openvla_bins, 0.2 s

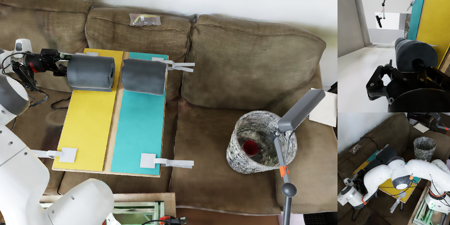R -377 -191 931, 100 3 5, -6 45 89, 74. Camera 1413, 6 -43 -90

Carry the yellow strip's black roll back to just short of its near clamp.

132 128 128 128 128 129 214
